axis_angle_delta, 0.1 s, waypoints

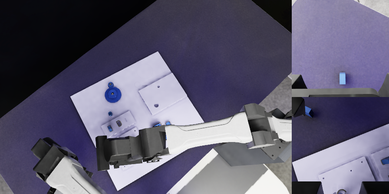R 316 197 55, 26 38 -89, 82 -58 0, 13. L 366 366 65, -22 39 -89, 88 47 0, 41. Camera 236 198 880, 22 -20 -95, -68 -73 0

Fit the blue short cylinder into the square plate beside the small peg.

right position: -0.1 -0.1 -0.2; rotation: -0.89 0.19 -0.40 0.9; gripper: 0.0
left position: 0.0 0.0 0.0; rotation: -0.82 0.48 0.31 0.4; gripper: 4.0
